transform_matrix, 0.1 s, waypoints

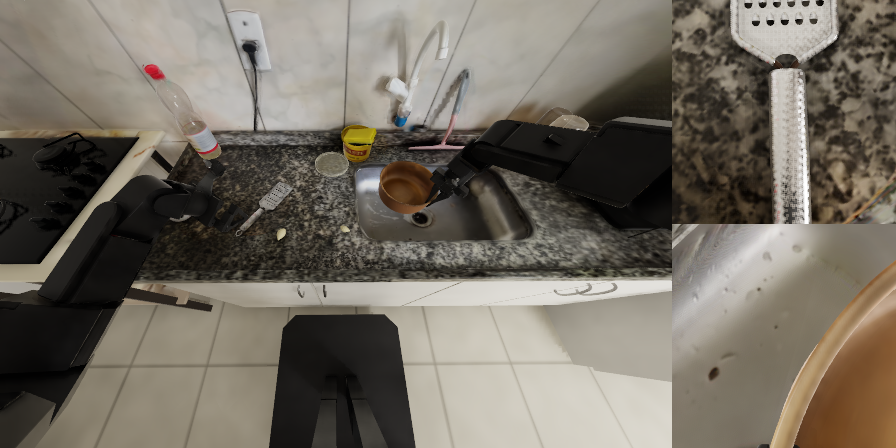R 555 -257 61, -23 43 -87, 71 69 16, 6. L 509 307 101, 42 -27 -87, -54 -84 0, 99. Base. Camera 219 24 520, 50 0 -87, -1 -100 0
right matrix: -0.670 0.706 -0.227 0.555 0.580 0.690 0.434 -0.257 0.463 0.159 -0.872 0.061; gripper: 0.006
left matrix: 0.730 -0.540 0.419 0.509 -0.470 -0.842 -0.266 0.307 0.497 -0.003 -0.868 0.101; gripper: 0.099
base: 0.000 0.000 0.000

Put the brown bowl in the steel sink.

right matrix: -0.660 0.705 -0.260 0.554 0.579 0.698 0.421 -0.255 0.478 0.128 -0.869 -0.009; gripper: 0.000
left matrix: 0.721 -0.547 0.426 0.508 -0.476 -0.837 -0.269 0.306 0.504 -0.009 -0.864 0.100
